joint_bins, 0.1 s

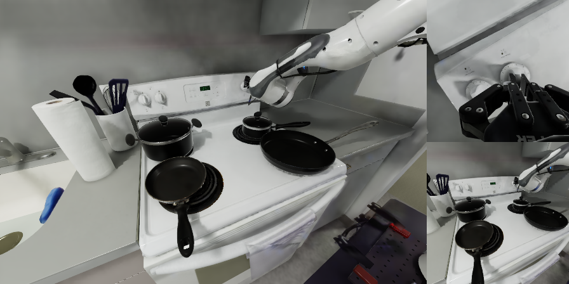R joints -4 34 13 -97 31 205 -5, 858 -4 217, 93 -8 -36, 24 87 43, 14. Camera 185 567 407, 75 -38 -55, -48 -88 -4

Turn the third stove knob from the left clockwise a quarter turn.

120 131 141 131 135 130 153 0
